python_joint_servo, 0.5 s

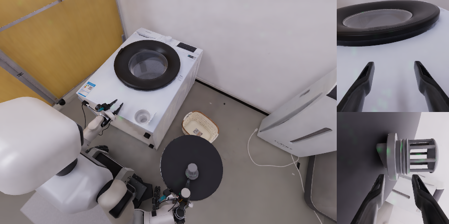R joints 24 -21 -52 0 -85 7 -61, 179 -377 505, 90 14 -41, 38 20 90, 28. L joints -1 4 -1 3 0 -1 0, 352 178 524, 100 -3 -3, -3 -100 -7, 41. Camera 105 -292 1298, 40 21 -89, 51 -86 2
right.servo_j([0.414, -0.365, -0.910, -0.005, -1.482, 0.115, -1.072])
right.gripper.move(0.028)
left.servo_j([-0.014, 0.067, -0.017, 0.058, 0.005, -0.016, -0.007])
left.gripper.move(0.041)

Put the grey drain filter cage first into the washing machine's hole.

right.servo_j([0.391, -0.377, -0.902, 0.062, -1.490, 0.044, -1.067])
